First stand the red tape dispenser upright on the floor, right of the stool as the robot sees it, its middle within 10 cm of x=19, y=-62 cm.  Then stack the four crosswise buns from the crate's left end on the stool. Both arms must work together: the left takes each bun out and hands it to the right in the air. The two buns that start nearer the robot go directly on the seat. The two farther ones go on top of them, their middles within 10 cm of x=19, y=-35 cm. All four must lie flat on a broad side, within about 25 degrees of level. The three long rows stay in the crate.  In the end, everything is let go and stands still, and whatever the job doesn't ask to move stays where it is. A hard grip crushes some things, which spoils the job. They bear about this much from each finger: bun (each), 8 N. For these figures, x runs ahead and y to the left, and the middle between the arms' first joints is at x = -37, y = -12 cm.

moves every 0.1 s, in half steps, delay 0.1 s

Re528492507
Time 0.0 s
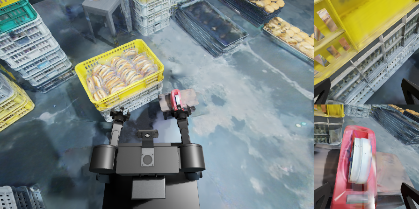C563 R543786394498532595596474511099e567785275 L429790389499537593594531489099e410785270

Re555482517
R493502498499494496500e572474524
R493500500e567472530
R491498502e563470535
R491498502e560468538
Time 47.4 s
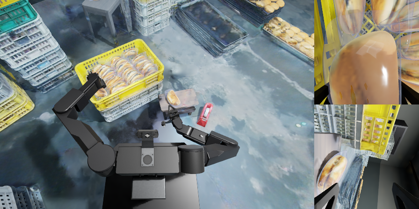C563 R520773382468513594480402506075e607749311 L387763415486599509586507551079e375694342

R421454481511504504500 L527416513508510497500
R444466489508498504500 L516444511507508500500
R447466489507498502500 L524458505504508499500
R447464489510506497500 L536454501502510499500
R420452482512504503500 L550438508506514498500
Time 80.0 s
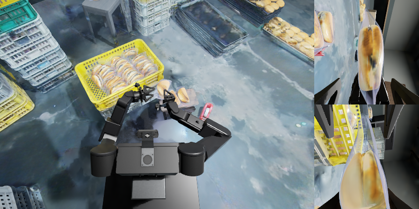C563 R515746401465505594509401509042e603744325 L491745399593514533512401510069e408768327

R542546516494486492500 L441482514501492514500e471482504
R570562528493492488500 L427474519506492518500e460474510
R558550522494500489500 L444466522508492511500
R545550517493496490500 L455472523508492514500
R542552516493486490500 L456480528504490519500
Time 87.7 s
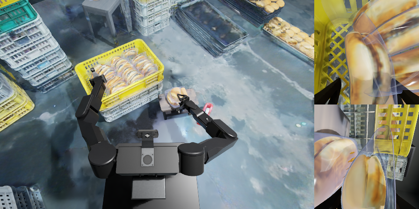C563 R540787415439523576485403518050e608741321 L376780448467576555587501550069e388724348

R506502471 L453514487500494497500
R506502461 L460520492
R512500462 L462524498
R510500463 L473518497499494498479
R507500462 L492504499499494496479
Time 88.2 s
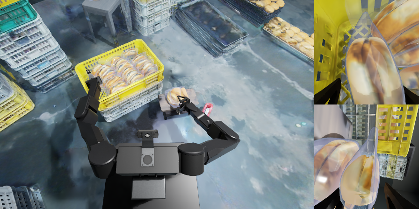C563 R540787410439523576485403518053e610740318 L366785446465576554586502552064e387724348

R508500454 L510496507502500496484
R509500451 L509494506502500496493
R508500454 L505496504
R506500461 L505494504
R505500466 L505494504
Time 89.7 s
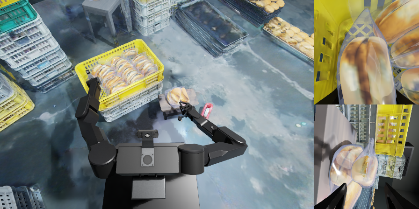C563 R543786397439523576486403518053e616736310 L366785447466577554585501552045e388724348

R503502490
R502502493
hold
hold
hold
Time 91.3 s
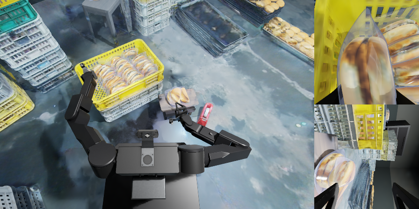C563 R531764382459516590498401517075e617735307 L368761443473579555586494551045e377716342

R399402488512508516500 L564408495514522472500e470500470
R409412488512506516500 L568428492514520475500e479512475
R419424488511504514500 L569454486511516477500
R436436490507506510500 L568484475505516479500
R455454496506500508500 L567496473504512482500
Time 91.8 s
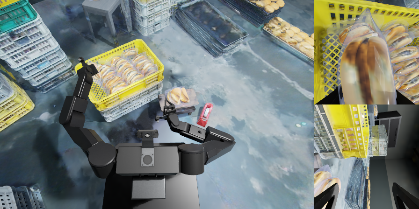C563 R511747379469508595507401511075e605748318 L385742441503575566587465536045e371716336

R474470499505496506500 L572500469504512485500
R495490504 L579502469501514484500
R495492504 L555504477500510490500
R495492504 L553502478503510490500
R495492504 L569506472502510486500
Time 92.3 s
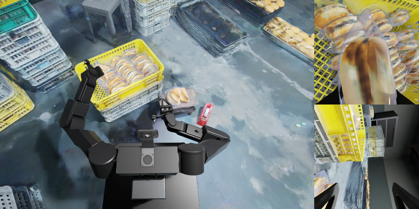C563 R508744379467506594509401509075e601750321 L399740436518573566583453530045e371721333

R498494504 L582510467503514483500e508548491
R497496502 L561506475502512489500e508538494
L565506477502510489500
L574504473502512486500
L588506468503514483500
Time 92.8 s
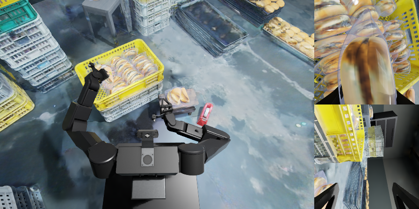C563 R508743379467505594509401509075e601750322 L412740430531569566578442524045e372727331

L565508477502510489500
L567504476503512488500
L570502471503512483500
L586508464501514482500
L565508474502510489500
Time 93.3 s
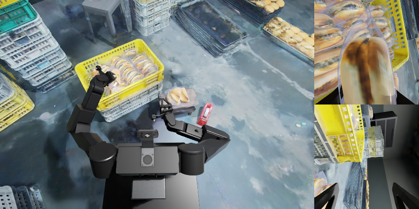C563 R507743379467505594510401509075e600750322 L427740425544563564571432518045e375734331

L563504474502510489500
L567502470501510484500
L584506465501514482500e539556499
L567508473501512487500e533546501
L564506475502510486500
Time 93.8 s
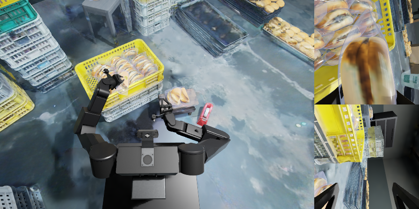C563 R507743379467505594510401509075e600750322 L441740420555557561564424513045e380742332

L567504473503510483500
Re504492505 L577508466500512480500
Re504490505 L566512471498512487500
L561508475499510486500
R503504498 L567508476497510480500
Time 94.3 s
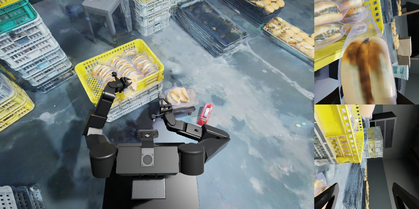C563 R507742379467505594510401509075e600750323 L455740416566548557554416508045e389751332

R503504498 L582514469495514476500
R502504499 L563514474497512485500
R503504500 L555508477498510487500
L565506477497510480500
L581512472495514476500e566552489
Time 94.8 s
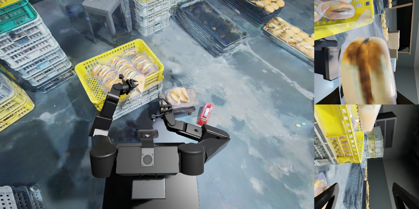C563 R507743379467505594510401509075e600749323 L470741412578537550540408506045e398758332

L559518476494510485500
L550516483497506485500
L554516482496508481500
L566524479492510479500
L556524481491510484500
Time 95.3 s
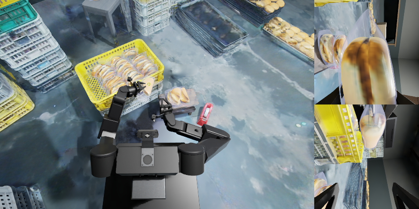C563 R507743379467505594510401509075e600749323 L486742407588524541524403505045e409766331

L541522488492506489500
L537518490494504489500
L539520486492506489500
L535520487493506490500
L524518492495504494500
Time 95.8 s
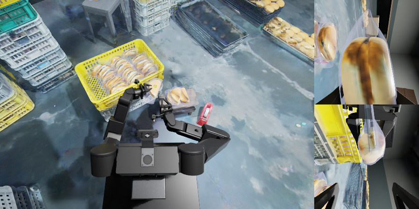C563 R507743379467505594510401509075e601749323 L495742405591517537516401506045e417770329

L523520491494504495500
L522518489494504495500
L522518489495504494500
L520516490496504495500
L521520492494504495500
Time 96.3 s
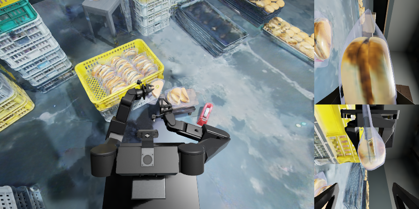C563 R507743379467505594510401509075e601749323 L498743404593514534512401507045e420771329

L517516493495502496500
L511516492
L507516492
L505514494
L505514494
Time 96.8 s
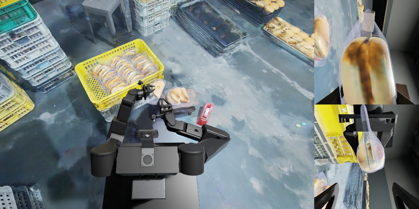C563 R507743379467505594510401509075e601749323 L500743403593512533510401508045e422772328

L505514494
L505510494
L505506496
L503502498
hold
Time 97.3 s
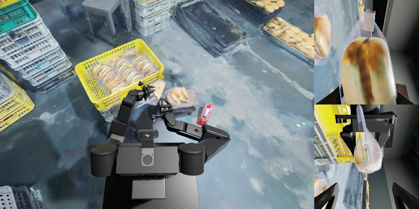C563 R507743379467505594510401509075e600749323 L500745403593513533510401509045e422772328

hold
R491500524500500500496
R482500546
R480498557
R484498536
R490498530501502502494
R489498533501500502494
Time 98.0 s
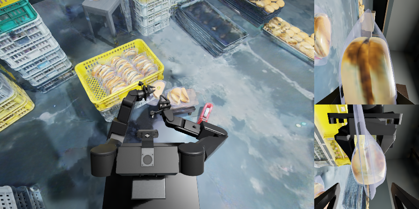C563 R504744386466506594509401510069e597749327 L500745403593513533510401509045e422773328

R486496535
R490496530
R491496524
R491494522
R491494522
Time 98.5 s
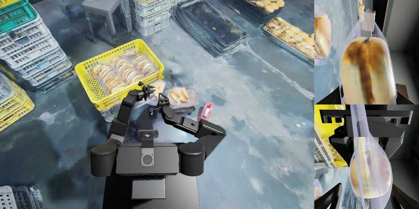C563 R503744391466506594509401509066e596749329 L500745403593513533510401509045e422773328

R489496523
R490496520
R493494515500502503470
R494494509500502503470
R495492506502500503483
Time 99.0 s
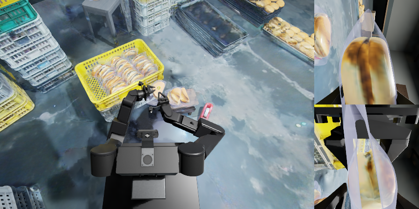C563 R502744394467506594510401510036e594749331 L500745403593513533510401510045e422773328

R494496505
R494498505
R494498505
R494498505
R497498502
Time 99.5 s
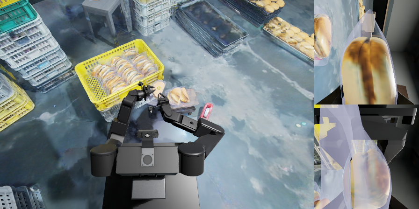C563 R501744394466506594510401510036e594749331 L500745403593513534510401510044e422773327

hold
hold
hold
R501500502500502500505
R501500502500502500505
hold
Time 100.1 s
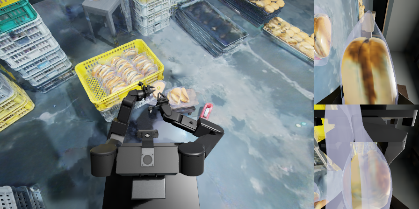C563 R501744395467505594511401509040e593749331 L500745403593513534510401510044e422773327

hold
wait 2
R499498498500500500494
R499498498500498500494
hold
hold
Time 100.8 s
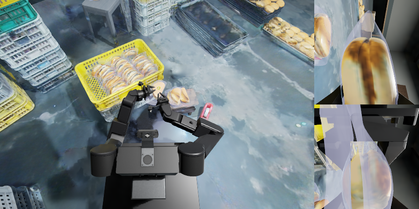C563 R501744395467505594510401509036e593750331 L500745403593513534510401510044e422773327

hold
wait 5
L500500500500500500524
L500500500500500500524
L498500501500500500514
hold
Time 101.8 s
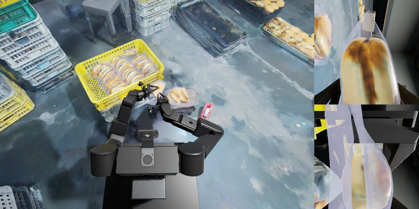C563 R501744395466505594511401509036e595749331 L500745403593513533510401510067e421773327

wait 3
R530504510 L474496492
R557510520 L451492484
R583514528 L433484480
R557514523498504497500 L446490488
R549528519495500494500 L452490486
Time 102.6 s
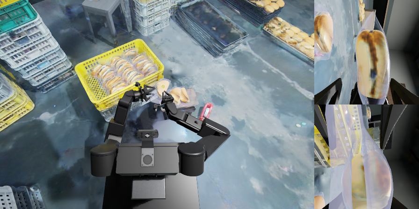C563 R510743398465504594511401508036e601745327 L493744400594513532510401510067e417773325

R553534521495494496500 L446486478
R579544529494498495500 L429486478
R559536523495502494500 L448490486
R551534522495500494500 L478494494
R550534520495492496500 L496494495
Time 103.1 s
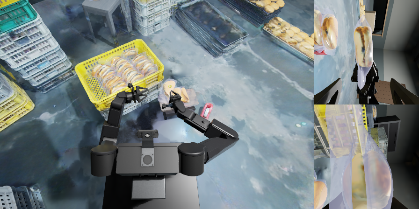C563 R521749402457507590508401512036e610738320 L482742397593513533511401510067e409772321

R577546527494496492500 L496496495
R562538524495502494500 L498496497
R554536522495502496500 L498496497
R553536521495494496500 L496498498
R576546529494496492500
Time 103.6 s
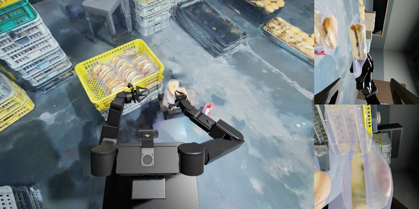C563 R531755406451511587504401515036e614734317 L482742396593513533510401509067e409773321

R565536524495502494500
R558534522496502495500
R554536520495492496500
R577548527492496493500
R566536526495504494500
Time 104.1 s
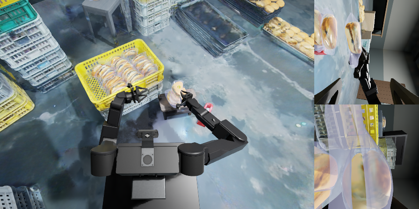C563 R545764411445516582498402518036e616731315 L482742396593513533510401509067e409773321

R558534522496502495500
R554534520496492495500
R572544527494496492500
R561530525495502494500
R538528522499502496500
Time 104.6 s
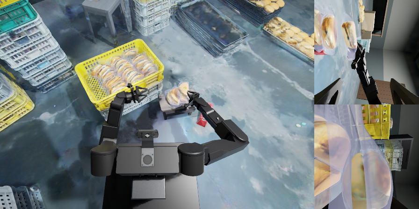C563 R556771414441520578495402521036e617730314 L482742396593513533510401509067e409773321

R519534513498498497500
R515542514496498495500
R501534512
R498526511497498500500
R500522510
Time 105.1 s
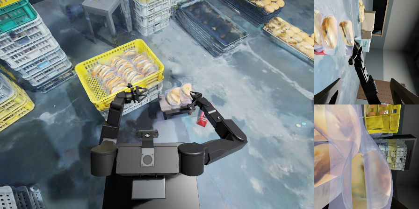C563 R561778417440523577492403523036e615732316 L482742396593513533510401510067e409773321

R500520510499498498500
R497520510
R496518508
R498518507499498498500
R496514505
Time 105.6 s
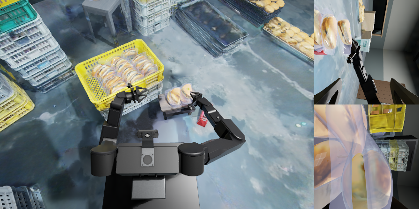C563 R562781418440524576491403524036e614733317 L482742396593513533510401510067e409773321

R495508506
R491504504
R490504503
R490506503
R490504503
R494504502
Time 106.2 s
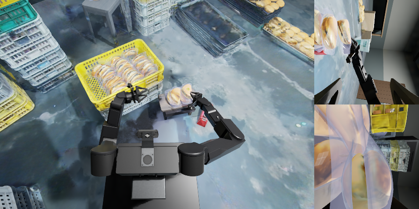C563 R562782418440524576491403524036e614733318 L482742396593513533510401510067e409773321

hold
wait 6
R498510501500496500500
R498518501500490500500
R501526502500490500500
R505530504500492500500
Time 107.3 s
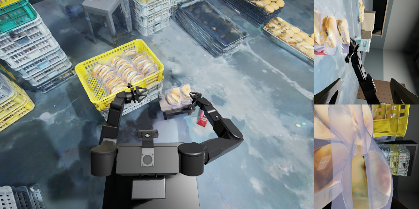C563 R561784419435524572490403523036e612735319 L482742396593513533510401510067e409773321

R508526504
R505520504
R502516499
R502518496
R501518494
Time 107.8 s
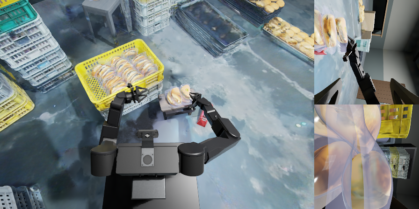C563 R562787420433522571490403521036e610737321 L482742396593513533510401510067e409773321

R501516494
R500514493497500500504
R500512493
R500508493497500500510
R501502494497500500508
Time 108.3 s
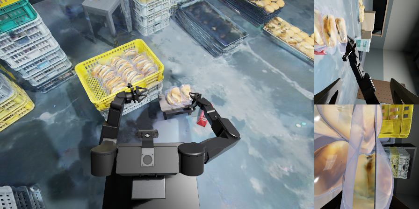C563 R562787420433523571489403521040e610737321 L482742396593513533510401510067e409773321

R504500485497500500505
R507500472
R507496465
R510502460
R510500463
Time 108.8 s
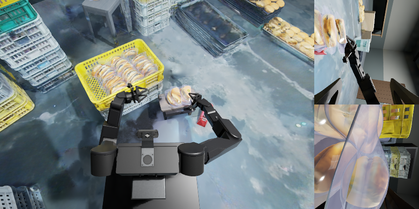C563 R563788417434524571489403522046e612736319 L482742396593513533510401510067e409773321

R510498463
R516496444
R521498427
R522500422
R511496447
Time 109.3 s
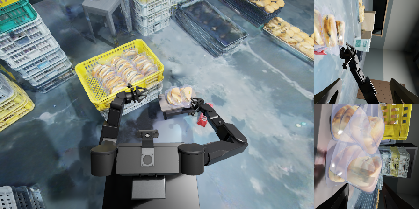C563 R566788406434524571488403522046e617733312 L482742396593513533510401510067e409773321

R504492458
R503490460
R511498457
R513498463
R507496470
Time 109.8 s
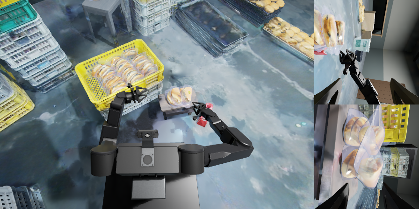C563 R568788397434524571488403522046e620730306 L482742396593513533510401510067e409773321

R504496472
R504496475
R505494476
R507496475
R506496478
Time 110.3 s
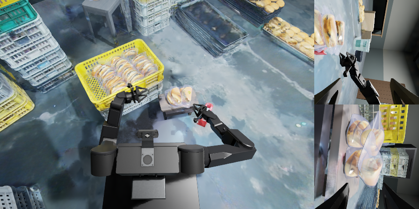C563 R569787393434524571488403522046e622728303 L482742396593513533510401510067e409773321

R504496482
R502494489
R501496492
R501496492
R501496492
R501496492
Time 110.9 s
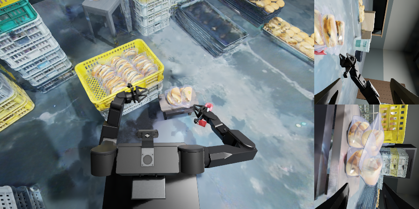C563 R570787392434524571488403522046e622727303 L482742396593513533510401510067e409773321

R502498493
R502500496
hold
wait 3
R495488504492512509500
R490476507483522517500
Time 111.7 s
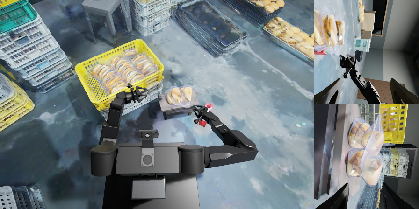C563 R571787392437525574493404526046e623726302 L482742396593513533510401510067e409773321

R480466503483520517510
R476464505481520519510
R475464503483520520506
R478462507484520519500
R478462507483520520508
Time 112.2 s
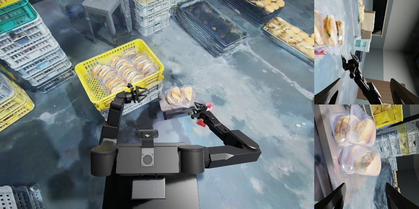C563 R568781393450530581518412543055e624723300 L482742396593513533510401510067e409773321

R479460508484522519508
R477462509484522519505
R477462512484520519500
R475462516484520519507
R473460520484522519507
